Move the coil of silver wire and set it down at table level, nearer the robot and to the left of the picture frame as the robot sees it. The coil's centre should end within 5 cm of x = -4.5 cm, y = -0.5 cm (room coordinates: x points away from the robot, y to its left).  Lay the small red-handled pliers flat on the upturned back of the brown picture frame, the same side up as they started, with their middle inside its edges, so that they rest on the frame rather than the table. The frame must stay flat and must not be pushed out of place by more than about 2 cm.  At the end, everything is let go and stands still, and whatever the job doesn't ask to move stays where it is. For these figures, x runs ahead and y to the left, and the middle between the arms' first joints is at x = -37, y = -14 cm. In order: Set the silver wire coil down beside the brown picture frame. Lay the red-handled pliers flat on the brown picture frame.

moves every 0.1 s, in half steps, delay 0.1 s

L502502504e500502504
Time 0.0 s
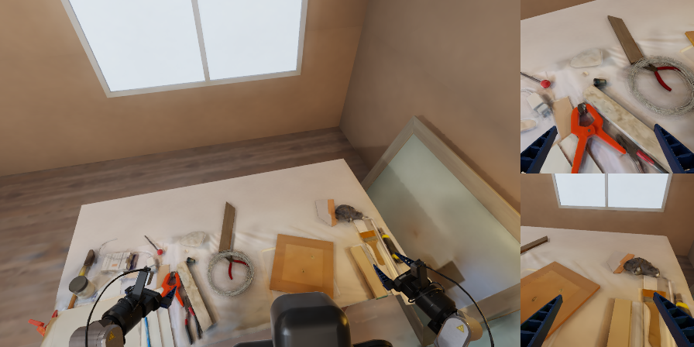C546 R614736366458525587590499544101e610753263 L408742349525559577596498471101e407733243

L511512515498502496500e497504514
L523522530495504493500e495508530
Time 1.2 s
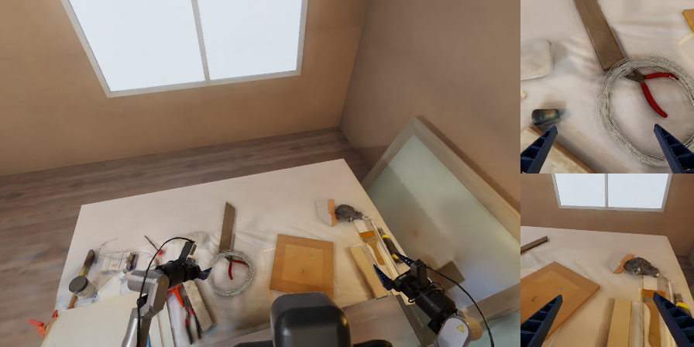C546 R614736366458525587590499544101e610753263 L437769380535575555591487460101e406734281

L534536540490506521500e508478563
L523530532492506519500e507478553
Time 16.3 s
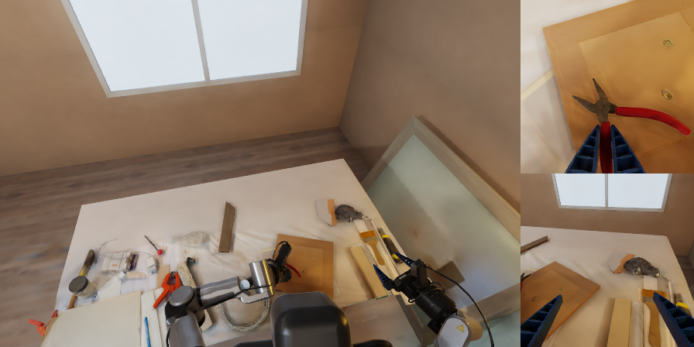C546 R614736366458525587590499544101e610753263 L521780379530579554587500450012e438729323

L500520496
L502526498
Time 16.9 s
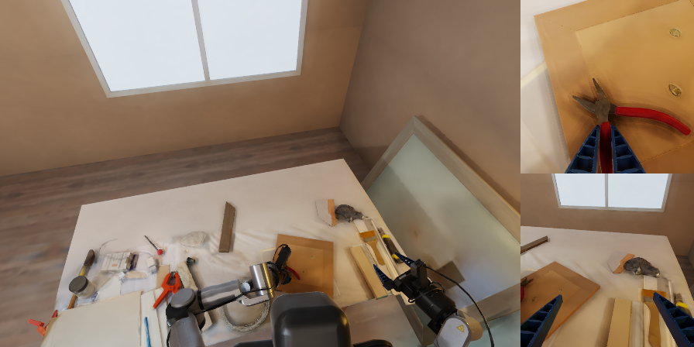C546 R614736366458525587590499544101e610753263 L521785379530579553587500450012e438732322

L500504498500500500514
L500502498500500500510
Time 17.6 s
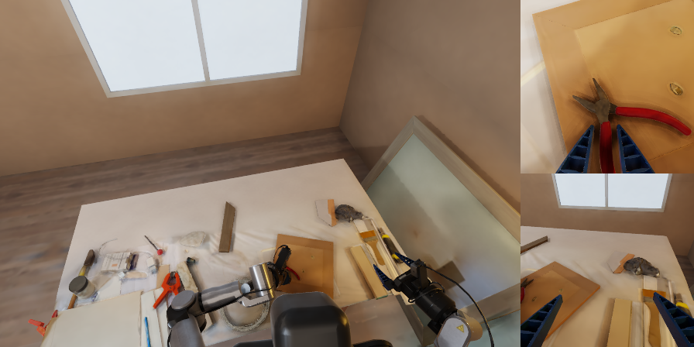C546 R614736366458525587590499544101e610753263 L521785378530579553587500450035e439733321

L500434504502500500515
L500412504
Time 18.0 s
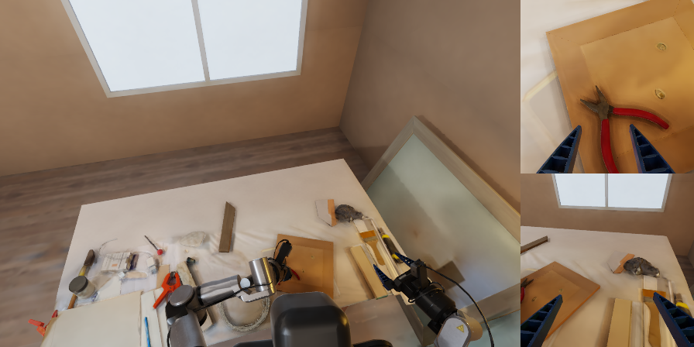C546 R614736366458525587590499544101e610753263 L521772378530580553587500450050e439727324

L500444504e496456518
L500480504e493474507
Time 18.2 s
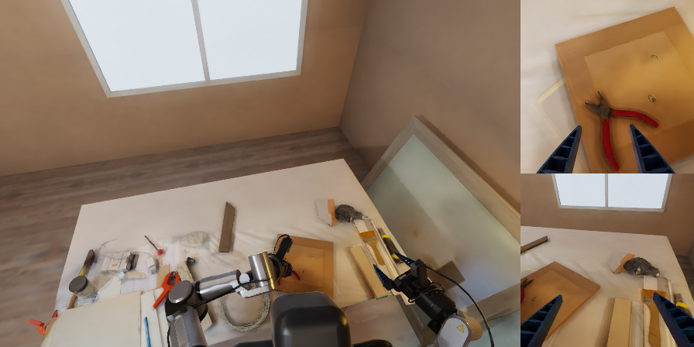C546 R614736366458525587590499544101e610753263 L521764378530579553587500450050e439723326

hold
hold
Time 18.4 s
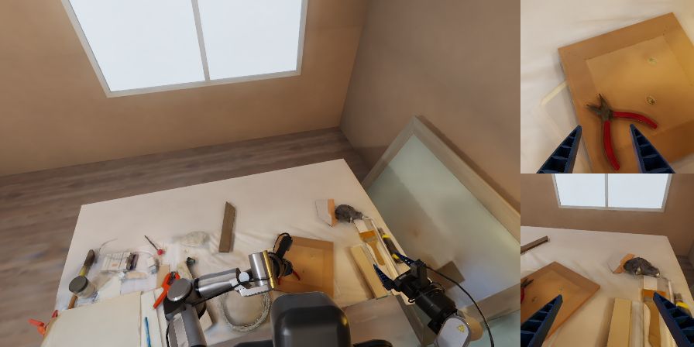C546 R614736366458525587590499544101e610753263 L521763379530579553587501450050e439721327

hold
hold
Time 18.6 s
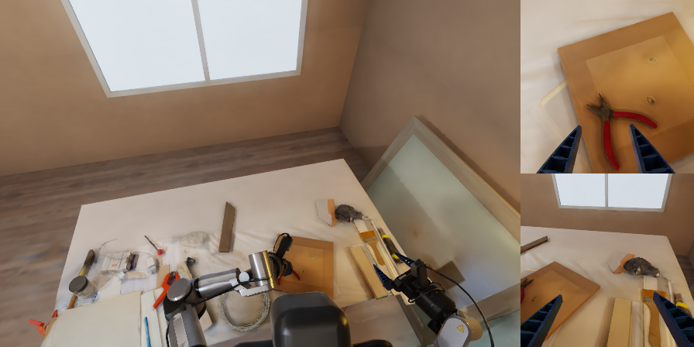C546 R614736366458525587590499544101e610753263 L521763379530579553587501450050e439721327

hold
hold
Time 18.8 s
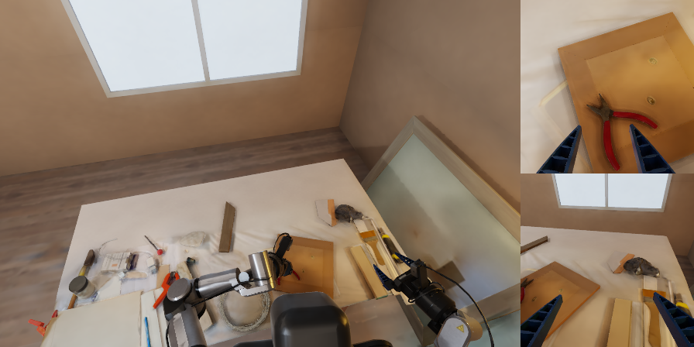C546 R614736366458525587590499544101e610753263 L521763379530579553587501450050e439721327

hold
hold
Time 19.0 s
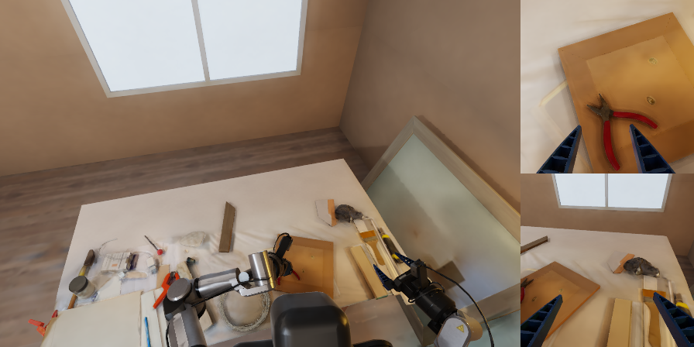C546 R614736366458525587590499544101e610753263 L521763379530579553587501450050e438721327

hold
hold
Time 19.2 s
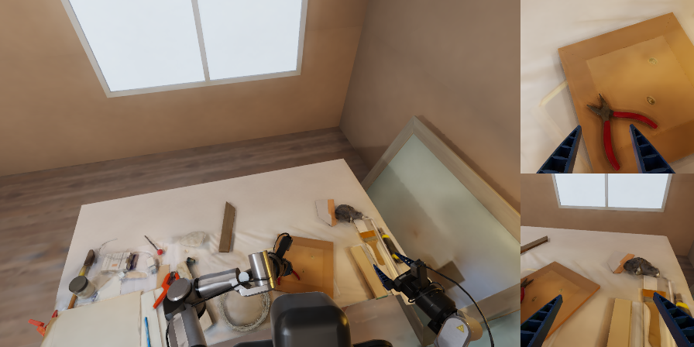C546 R614736366458525587590499544101e610753263 L521763379530579553587501450050e438721327

hold
hold
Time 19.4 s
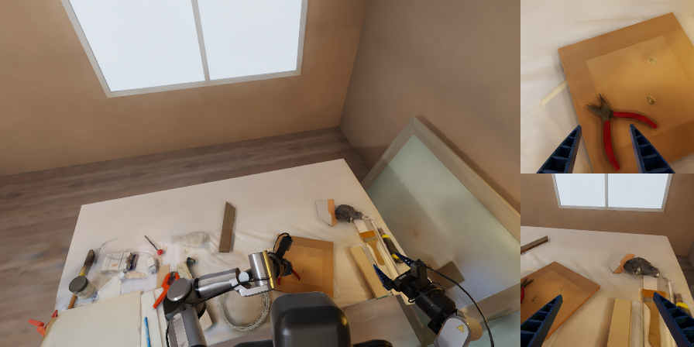C546 R614736366458525587590499544101e610753263 L521763379530579553587501450050e438721327

hold
hold
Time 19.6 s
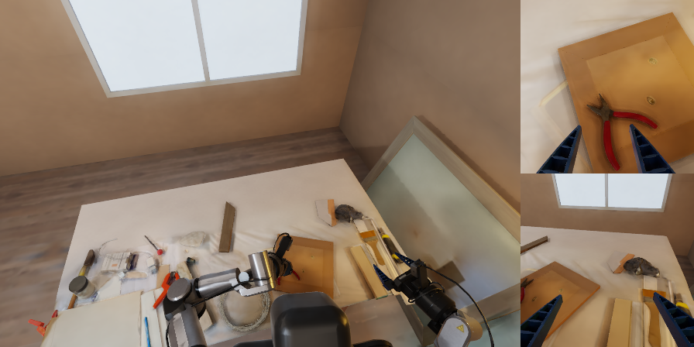C546 R614736366458525587590499544101e610753263 L521763379530579553587501450050e438721327

done
